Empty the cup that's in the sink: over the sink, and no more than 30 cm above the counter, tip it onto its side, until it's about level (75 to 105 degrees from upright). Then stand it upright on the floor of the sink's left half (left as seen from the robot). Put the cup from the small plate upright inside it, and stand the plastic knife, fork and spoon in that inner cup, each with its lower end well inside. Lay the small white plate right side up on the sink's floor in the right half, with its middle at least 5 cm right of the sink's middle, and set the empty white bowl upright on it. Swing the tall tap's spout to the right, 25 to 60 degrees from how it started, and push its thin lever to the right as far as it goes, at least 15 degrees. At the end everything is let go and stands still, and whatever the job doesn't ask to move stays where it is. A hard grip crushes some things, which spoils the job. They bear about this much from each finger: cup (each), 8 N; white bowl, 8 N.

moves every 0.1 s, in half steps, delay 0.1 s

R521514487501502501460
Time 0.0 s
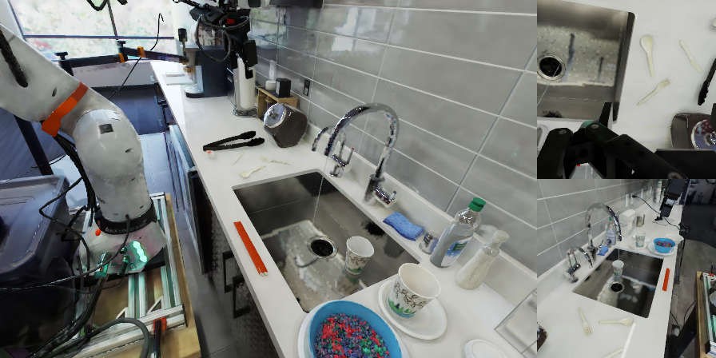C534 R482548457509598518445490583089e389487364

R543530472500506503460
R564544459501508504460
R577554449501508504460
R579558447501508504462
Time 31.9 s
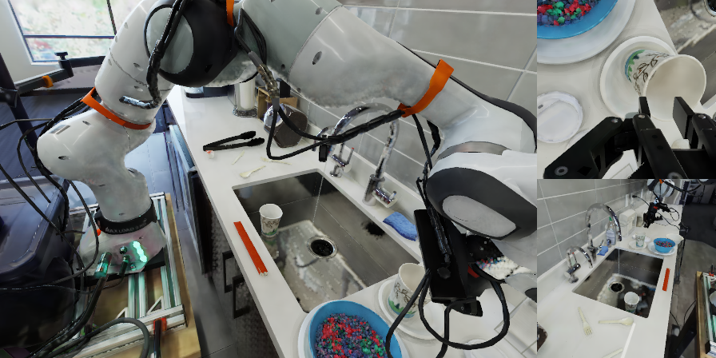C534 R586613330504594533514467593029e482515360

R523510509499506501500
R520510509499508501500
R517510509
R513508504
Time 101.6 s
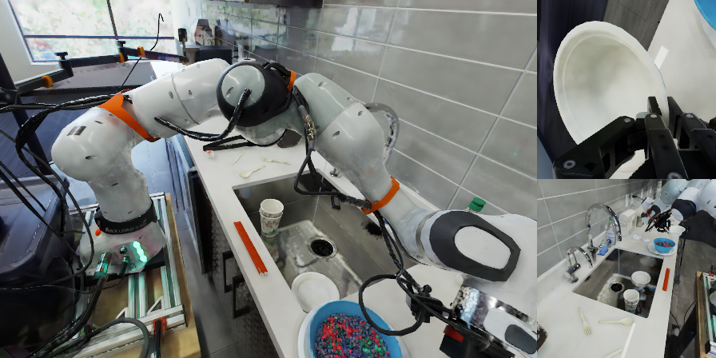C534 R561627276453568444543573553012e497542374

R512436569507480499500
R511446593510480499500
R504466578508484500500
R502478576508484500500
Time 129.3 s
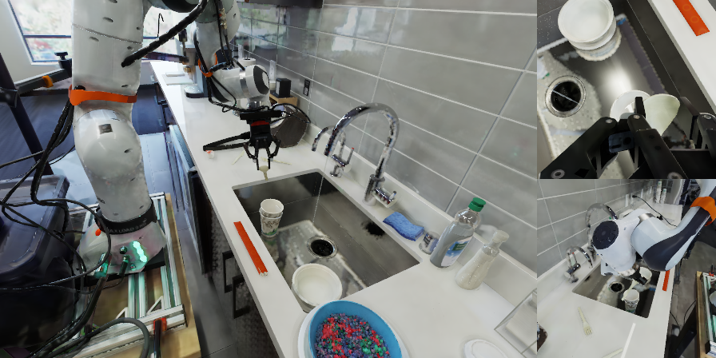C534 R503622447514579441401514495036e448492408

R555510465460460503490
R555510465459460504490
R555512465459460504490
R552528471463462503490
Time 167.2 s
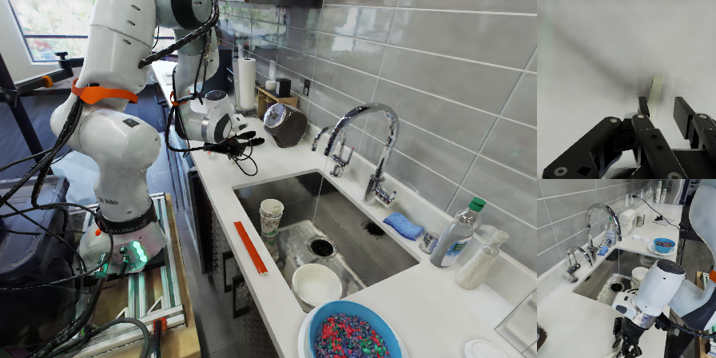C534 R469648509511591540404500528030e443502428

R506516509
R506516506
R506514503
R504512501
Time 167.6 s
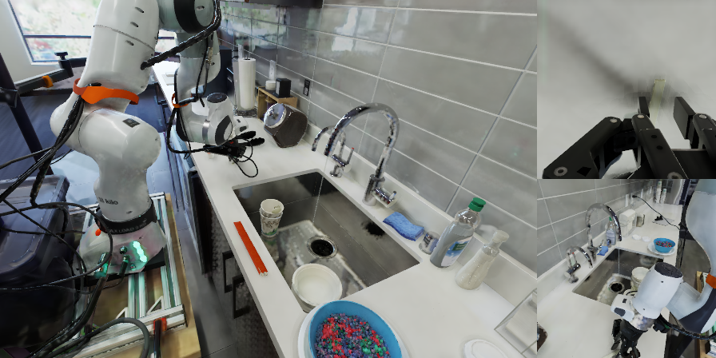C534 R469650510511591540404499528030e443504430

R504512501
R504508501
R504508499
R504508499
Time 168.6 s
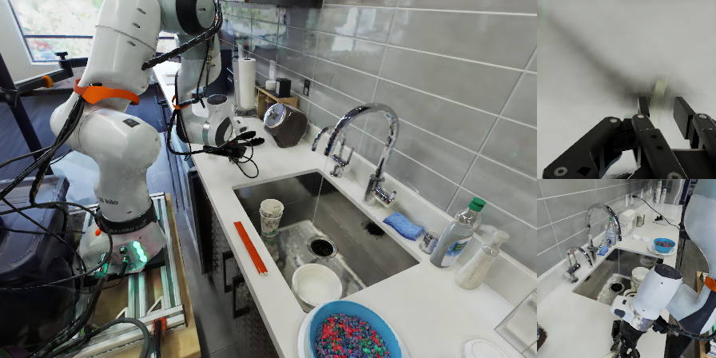C534 R469651511511591541403500526030e444505431

R504508496
R504508496
R504506496500502500470
R501506496500502500470
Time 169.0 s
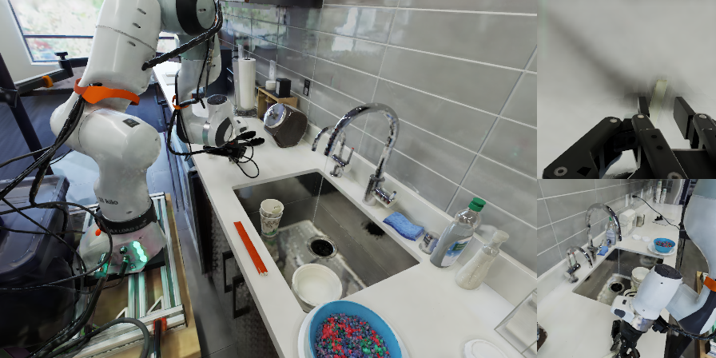C534 R469651511511590541403500525029e444505431

R503506494499502501473
R503506494497502500483
R501504493497502500491
R501502493497502500492
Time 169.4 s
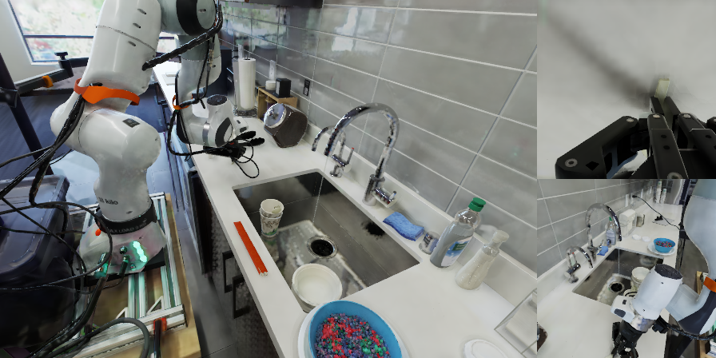C534 R469651511511590542403500525009e444505431

R503476497493502501492
R501450501489502503492
R504424510477502506492
R503400520470502510492
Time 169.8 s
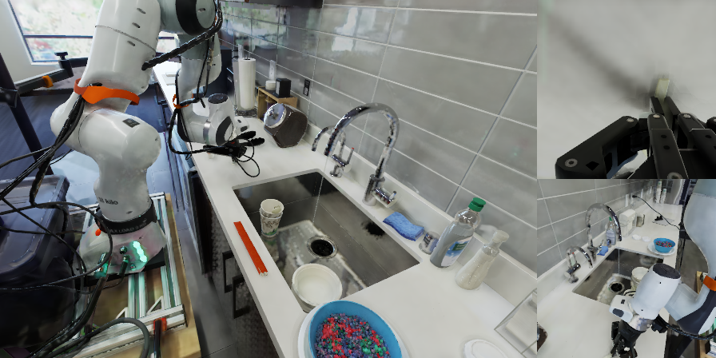C534 R470650511511592539403501526009e444504430

R500408517477502508492
R499426510487502504492
R494454497494500503492
R490478490
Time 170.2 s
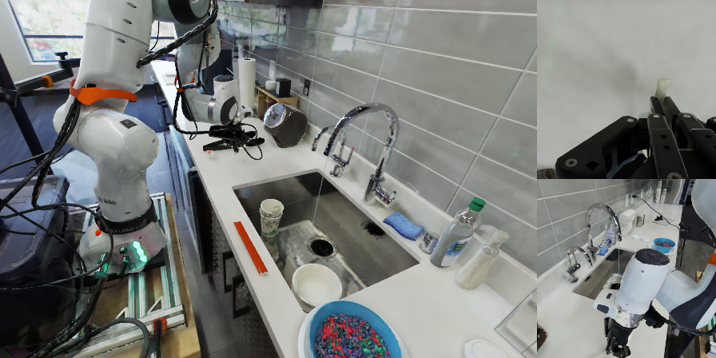C534 R471641515509595530404500526008e442498424

R490484490
R492484491
R493482493
R494482494
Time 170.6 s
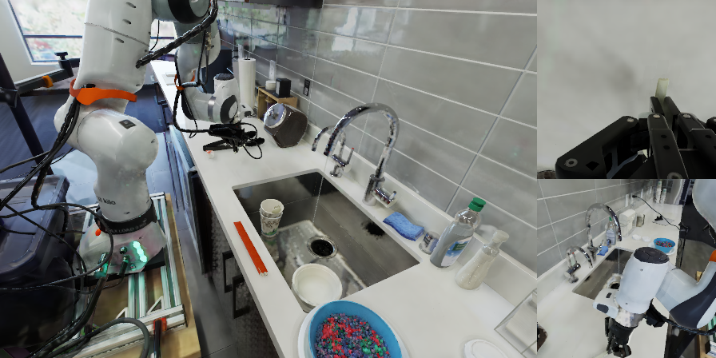C534 R471640514507596528403500526008e442498423

R497486494
R499490493
R499496493
R499502496
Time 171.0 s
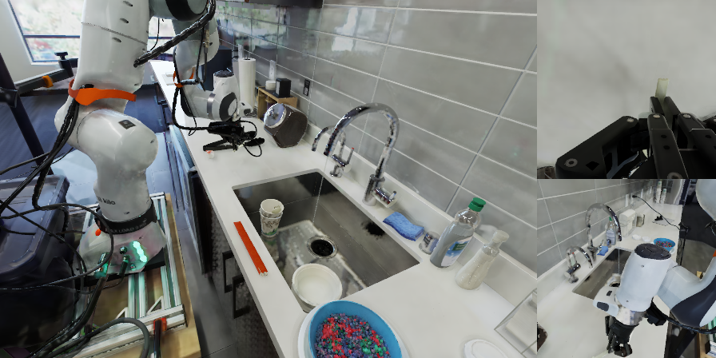C534 R470638514507596528403500526008e441496421

hold
hold
R501502504
R501502504
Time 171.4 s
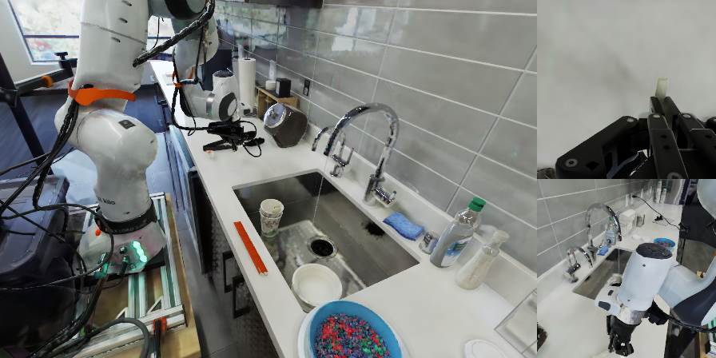C534 R470638513507596528403500526008e441496421

R501502504
R501502504
R501502504
R501502504
R501502504
R501502504
R501502504
R501502504
R501502504
R517492494492496497492
R534480483483490497492
R555466468470484496492
R572452456462480496492
R564452459467484496492
R564450451466482494492
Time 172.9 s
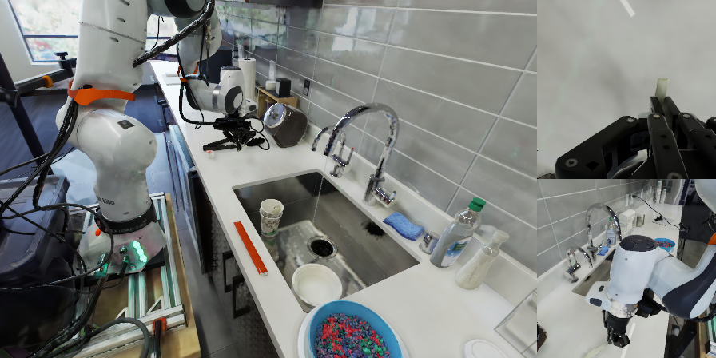C534 R476635510506598516402503519008e442495419

R563456438462480493492
R553466442465482493492
R558468434465482493492
R560470424462480493492
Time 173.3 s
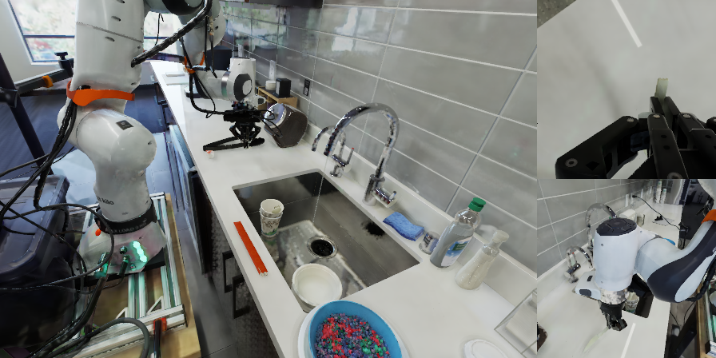C534 R483630504506600503401506511008e442494417

R555474428465482493492
R556476420465482493492
R556478414463482491492
R550480414466482491492
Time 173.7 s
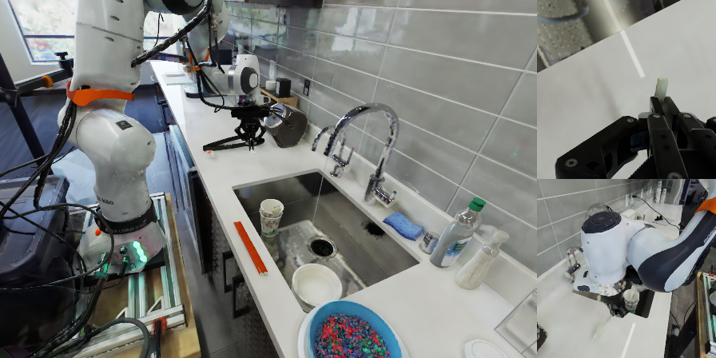C534 R490627493508599485400508500008e442494416

R551482410465482490492
R551482404463480491492
R551482404463482491492
R553480403463482491492
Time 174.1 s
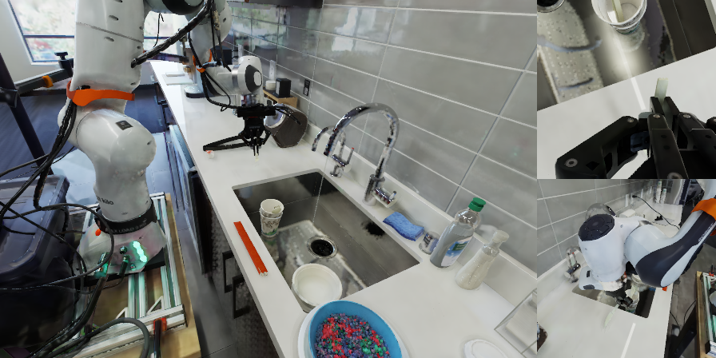C534 R495627481511595470401509490008e443494416

R554480401463480491492
R551482404466480491492
R550484403466480491492
R550486397463480491492
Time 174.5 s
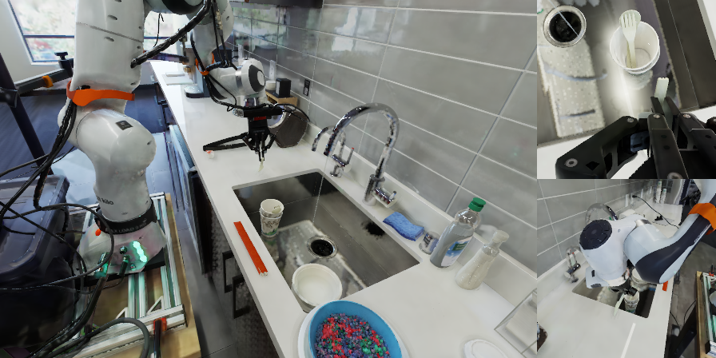C534 R501625469516589457402508480008e443494416

R547486400463482491492
R549488398463482491492
R549488398463480491492
R547490403466480491492
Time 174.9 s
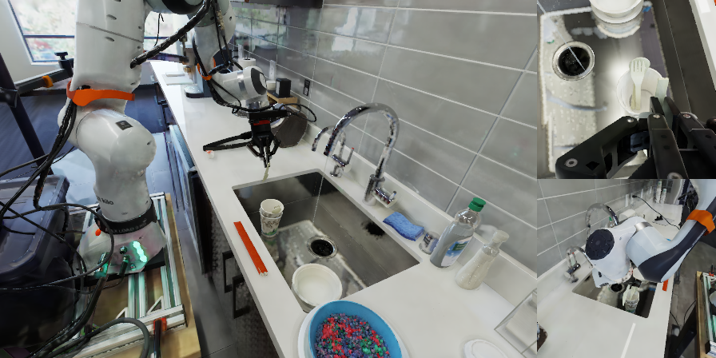C534 R506624456522580444405505470008e444494416

R547500403465480493492
R547510403463480491492
R541510422470484493492
R529536452479488493492
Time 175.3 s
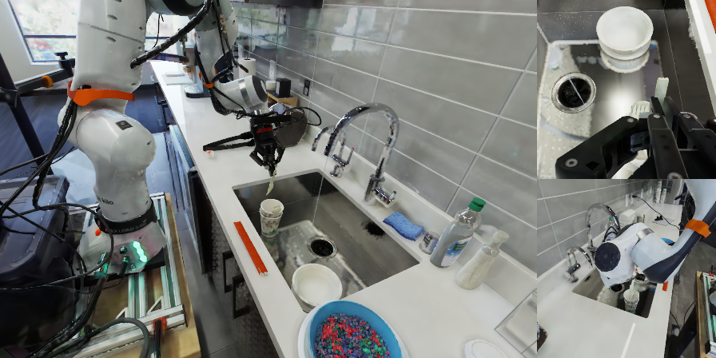C534 R512625443528570434408501462008e445495416

R520558477487492493492
R516556493493494493492
R516570504497496492492
R517574514499498490492
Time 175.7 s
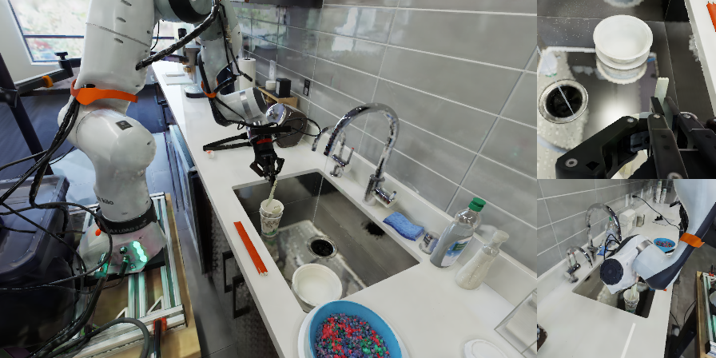C534 R512632438529566431409496458008e448498420

R520562517500498489492
R521560518500498489492
R521554518501498487492
R518546518501498487492
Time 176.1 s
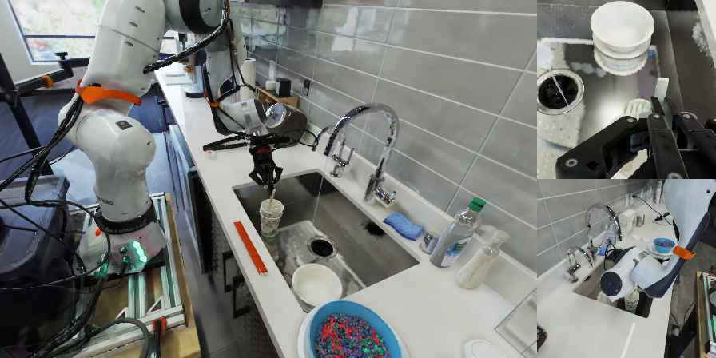C534 R511643439529566430409495458008e452504425

R518540516500498486492
R518532516499498487492
R520528514500498489492
R518518513501498487492
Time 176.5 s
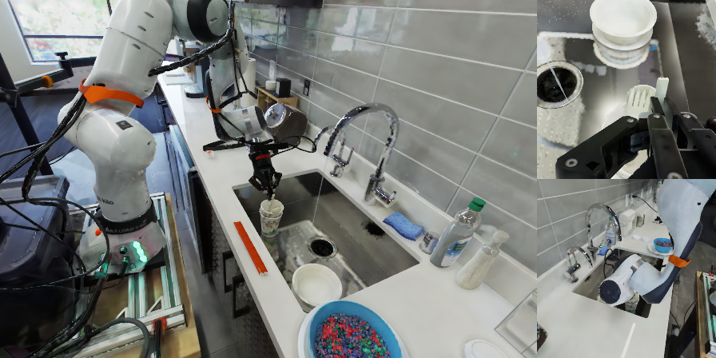C534 R511649440529565430409495458008e454508428

R520516511501498487492
R518514510501498487492
R518516510501498487492
R518518510501498487492
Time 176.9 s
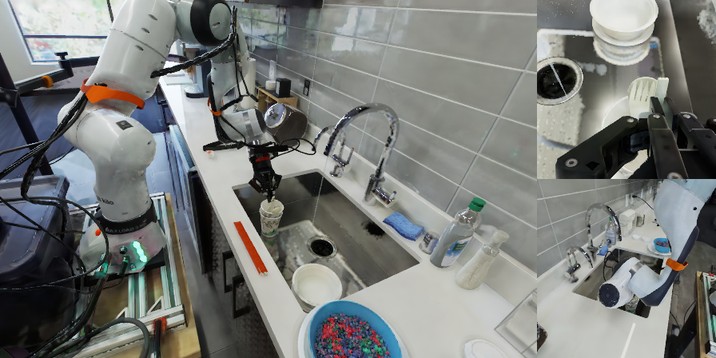C534 R511651441529565430409495459008e455510430

R518514510501498487492
R517510509500498489492
R518504507500498489492
R518502507501498487492
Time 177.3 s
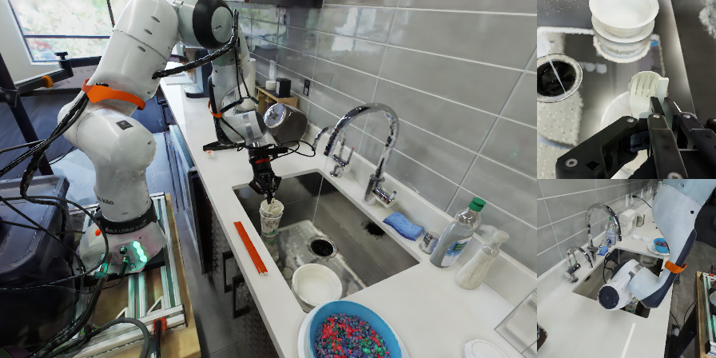C534 R511653441528565430409495459008e456511431

R518500507501498487492
R518500507501498487492
R514500506501498490492
R510500501500498494492
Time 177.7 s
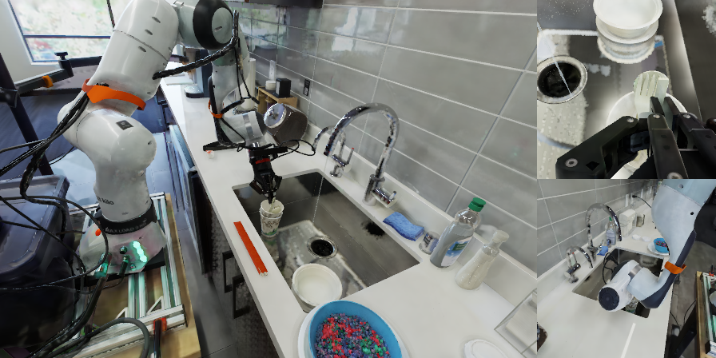C534 R512653442531565430409498458008e456512431

R506500500
R504500499
hold
hold
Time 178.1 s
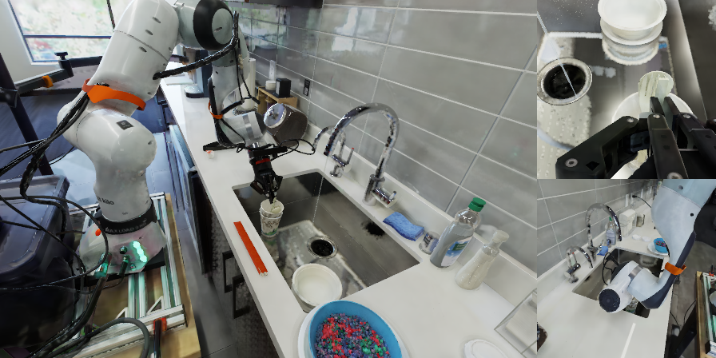C534 R513653442533564431409500458008e456512432

hold
hold
hold
R500500500500500500524
R500500500500500500524
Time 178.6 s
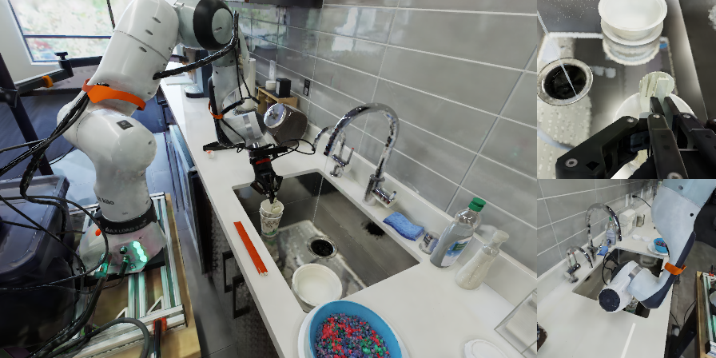C534 R513653442533564431409500458008e456512432

R500500500500500500522
R500500500500500500513
R500500500500500500505
hold
